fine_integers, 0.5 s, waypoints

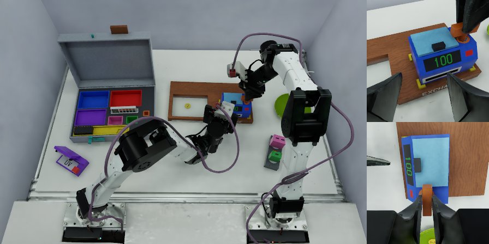R 430 -231 127, 4 50 -87, 100 -8 0, 13. L 374 -144 93, 93 -36 -9, -36 -93 0, 66. Camera -166 6 976, 49 0 -87, 1 -100 0
42959,-23073,12684,-20145,-18534,-5335,1348,37438,-14376,9297,21109,-3945,19310,6583

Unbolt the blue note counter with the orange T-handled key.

42306,-23166,12747,-16046,-21283,-4463,28,37440,-14374,9303,21109,-3928,19323,6622
